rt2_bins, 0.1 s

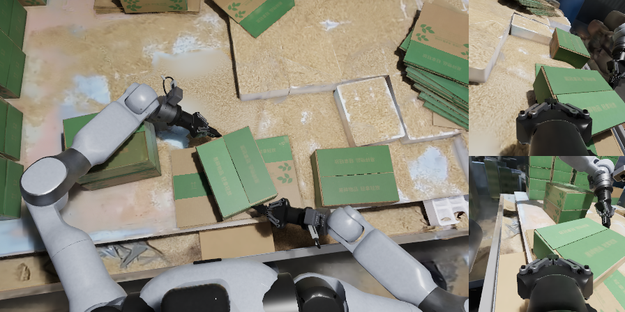R 256 -136 107, 35 80 -48, 94 -32 15, 0. L 506 -62 109, -27 -74 -61, -93 4 36, 0. Camera 112 -58 1208, 28 -4 -96, -13 -99 0

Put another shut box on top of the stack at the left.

0 128 128 131 128 128 127 255 128 129 131 128 128 128 255
